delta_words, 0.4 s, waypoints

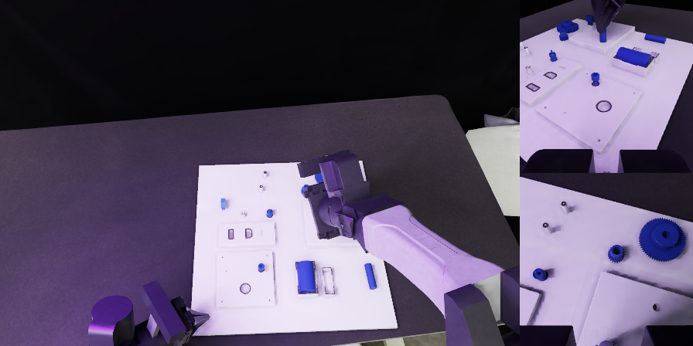R 123 762 395, -19 81 56, 95 0 33, 13. L -107 798 223, 75 38 54, 58 2 -81, 0. Camera 814, 0 82 57, 100 0 0

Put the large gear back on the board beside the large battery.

R left 1 down 5 near 1 tipnear 1 ccw 1 close 13 L left 2 down 8 near 6 tipnear 2 ccw 1 tipleft 1
